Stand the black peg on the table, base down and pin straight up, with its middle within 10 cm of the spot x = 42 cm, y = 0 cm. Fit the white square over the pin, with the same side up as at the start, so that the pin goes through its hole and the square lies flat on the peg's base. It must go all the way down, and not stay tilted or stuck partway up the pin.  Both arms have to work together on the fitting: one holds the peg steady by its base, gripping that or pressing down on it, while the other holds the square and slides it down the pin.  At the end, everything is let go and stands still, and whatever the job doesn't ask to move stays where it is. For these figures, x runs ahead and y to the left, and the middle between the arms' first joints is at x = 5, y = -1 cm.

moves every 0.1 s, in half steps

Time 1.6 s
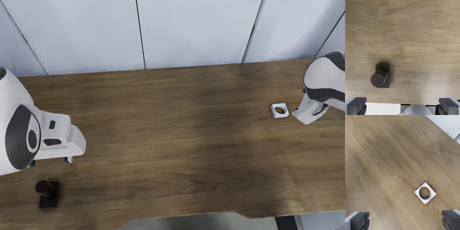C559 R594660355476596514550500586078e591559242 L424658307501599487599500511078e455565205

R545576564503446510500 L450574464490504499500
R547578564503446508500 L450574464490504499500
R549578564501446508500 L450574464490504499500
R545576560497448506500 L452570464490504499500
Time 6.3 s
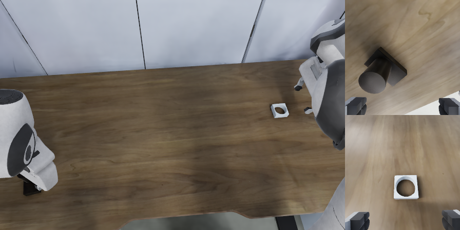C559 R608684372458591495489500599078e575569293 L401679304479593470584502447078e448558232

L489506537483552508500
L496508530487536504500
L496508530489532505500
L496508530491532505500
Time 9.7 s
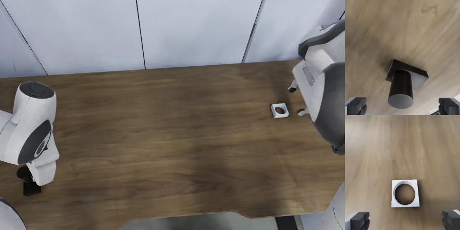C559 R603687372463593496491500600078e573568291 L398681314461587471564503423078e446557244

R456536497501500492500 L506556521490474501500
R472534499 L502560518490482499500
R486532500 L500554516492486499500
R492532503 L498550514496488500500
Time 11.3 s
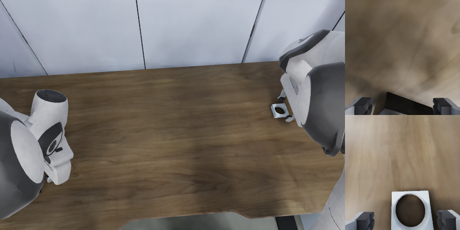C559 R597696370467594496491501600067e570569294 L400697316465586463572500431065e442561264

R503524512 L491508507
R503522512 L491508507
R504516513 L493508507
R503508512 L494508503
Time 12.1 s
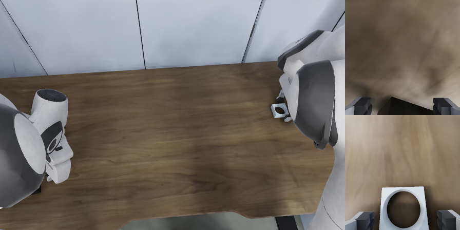C559 R598699372467594497491500600067e569572297 L399699317465585462573499431065e441562267

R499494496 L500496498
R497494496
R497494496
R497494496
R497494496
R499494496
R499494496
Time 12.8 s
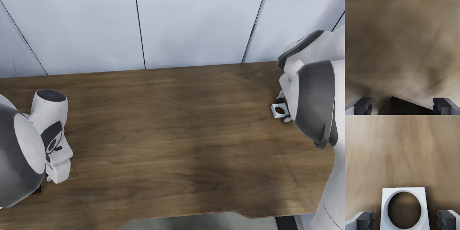C559 R598699372467594497491500600067e569572297 L399699317465585462573499431065e441562267

R499494496
R498494498 L500480498502500500506
R499496496 L500466498502500500506
R500498496 L502434498500500500511
R501500494 L503408494498500500508
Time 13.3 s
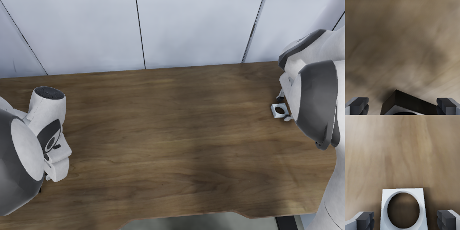C559 R598698372466594497491500600067e569572297 L398695317464586463573501432075e442561263

R501502494 L505398491498498498505
R500502496 L509396491500498496500
L512422485505486491500
L513448479508478487500
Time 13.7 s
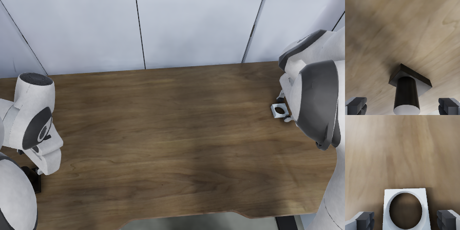C559 R598698372466594497491500600067e569571297 L397682317466587464577503436077e444558252

L510476471512468483500
L504492466514460482500
L503500462518456482500
L502502466520454482500
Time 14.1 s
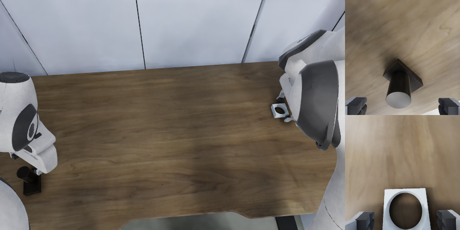C559 R598698372466594497491500600067e569571297 L397680314478591465587501450077e444558247

L504500468524452487500
L506500470526450489500
L508498471527450491500
L510498471527450491500
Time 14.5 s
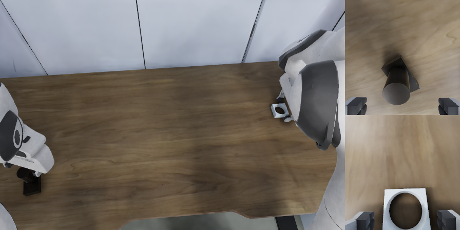C559 R598698372466594497491500600067e569571297 L395680310492596473597501476077e444557241

L510498471529450493500
L510496471529450493500
L511496477521464494500
L513496479519468496500
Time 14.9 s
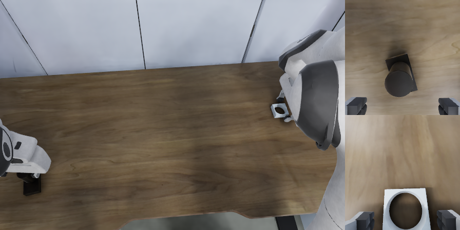C559 R598698372466594497491500600067e569571297 L394680307499599484600501498077e446558235

L512498483520466498500
L512498485518468498500
L510500481518466498500
L508498481520466498500
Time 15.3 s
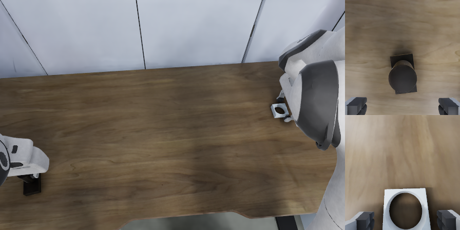C559 R598698372466594497491500600067e569571297 L394680305499600492599502514077e447558231

L510498483518470500500
L512498485514478500500
L513496490510486497500
L515496494506492497500
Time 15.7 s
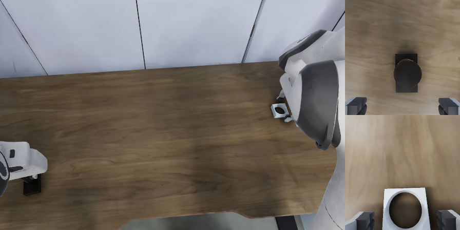C559 R598698372466594497491500600067e569571297 L393680303499600498597502525077e449558228

L512498497504494497500
L512498497
L512500497
L510500497
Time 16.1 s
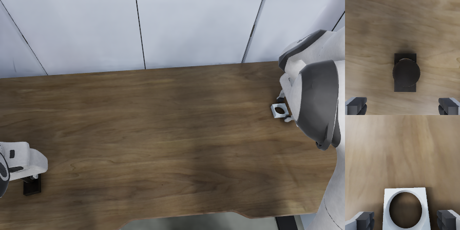C559 R598698372466594497491500600067e569571297 L394680303500600499596500526077e449558227

L508498499
L506498501
hold
hold
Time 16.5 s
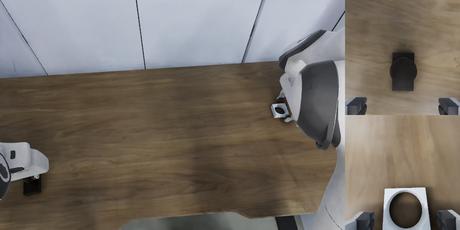C559 R598698372466594497491500600067e569571297 L395680303500600500596500527077e450559225

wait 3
R498500500499500506500 L497502508
R498500500499500510500 L496502516
R498498500498500520500 L492502529
R496498500497500528500 L489504541
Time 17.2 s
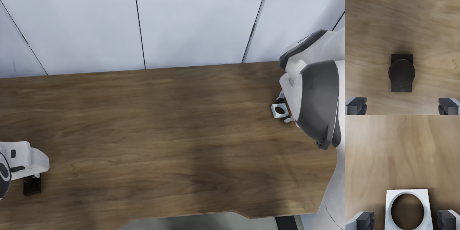C559 R597698371464593495491501600067e570571297 L395679304501600502596499527077e449559226

R500498504498500532500 L484516546
R499500510502500532500 L480532546496504501500
R498504514503500527500 L479548536494502501500
R496508516504500521500 L481556526492502501500
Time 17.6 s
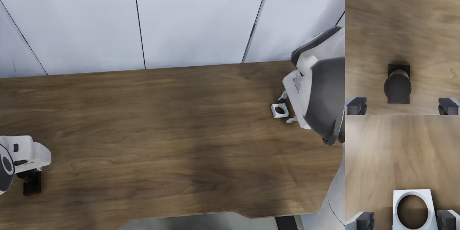C559 R598697369454588494491502600067e573572297 L395681309500600503596499527077e447558230

R494512515504498515500 L482554518492502501500
R494514517503498512500 L482542514492504501500
R494514517503498510500 L484536512494504499488
R496514518503500510500 L484530512496504500488
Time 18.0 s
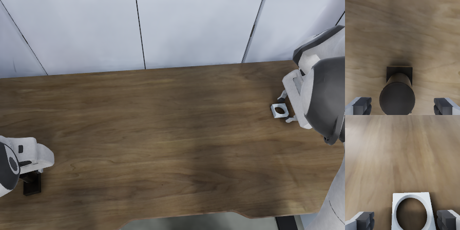C559 R597696370451587494491501600067e573572298 L395686309500600502596499528063e444558237

R500516514503500506500 L484530512
R503514508 L485530510496506501505
R503510504 L487530508496506501500
R500504502 L487530508494506501500
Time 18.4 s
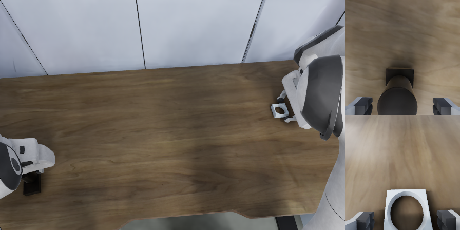C559 R598699371449586495491500600067e573574300 L395688310500600502596499529065e443558239

L487526508494506499500
R498494500 L489522509496506500500
R498494500 L487516508496508500500
R498494498 L487514508496508501500
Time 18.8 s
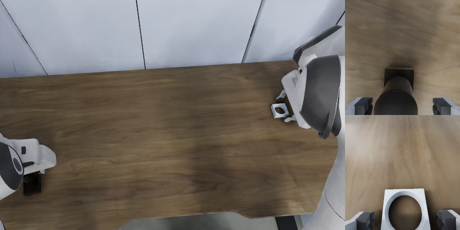C559 R597699372449586495490500600067e573574301 L395689310500600502596499529065e442558241

R498494498 L485514508496508501500
R498494498 L485514508496508501500
R498494498 L487514506496506501500
R498494498 L491512505
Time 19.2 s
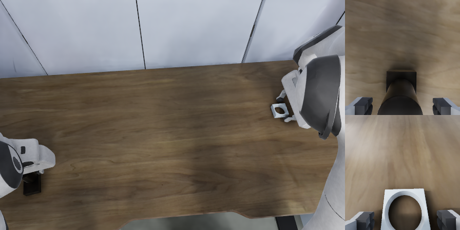C559 R597699372449586495490500600067e573574301 L393690310500600500596500527065e442558243

R498494498 L496508503
R498494498
R498496498
R499496496 L502496498
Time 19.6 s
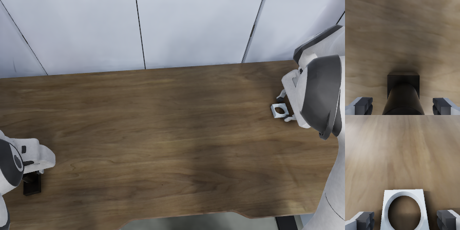C559 R597698372449586495490500600067e573574301 L393692311500600499597501526065e441558246

R499498496 L502494498
R499500496 L502494498
R499500494 L502494498
R499502494 L502494498
R500500496 L502494498
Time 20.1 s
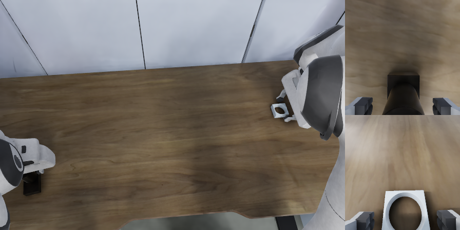C559 R597698372449586495491500600067e574574300 L393692311500600499597501526065e441558246

L502494498
L502494498
L502496498
L502496496
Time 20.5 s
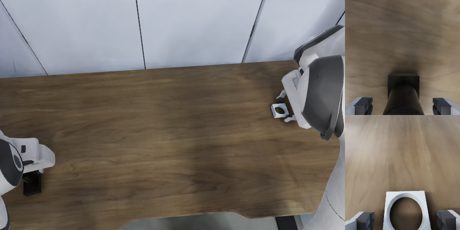C559 R597698371448586495491500600067e574574300 L393691311499600500597501526065e441558246

L502498496
L505500495
L505502495
L502502496
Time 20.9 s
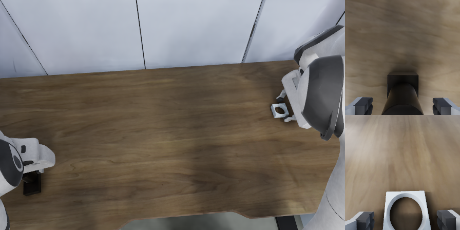C559 R597698371448586495491500600067e574574300 L393691311500600500597500526065e441558245

hold
hold
hold
R502502500500500500464 L498500500500500500460
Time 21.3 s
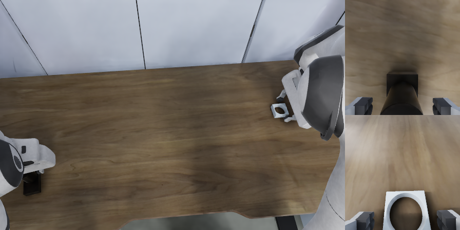C559 R597698372449586495491500600060e574574300 L393691311500600500597500526056e441558245

R502502500500500500464 L498500500500500500460
R500502500500500500479 L498500500500500500475
R500502500500500500487 L500500500500500500487
R500502500500500500487 L500500500500500500487
